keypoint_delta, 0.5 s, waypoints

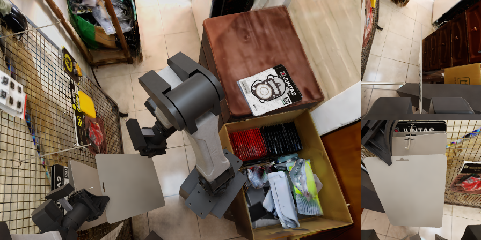R -102 820 162, -63 69 -36, -39 12 91, 41. L -245 853 -2, 27 69 67, 80 -55 24, 2. Camera 889, 1 95 32, 100 -1 0

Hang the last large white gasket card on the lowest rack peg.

R498498506498506510501501503 L501500501497501499504497501
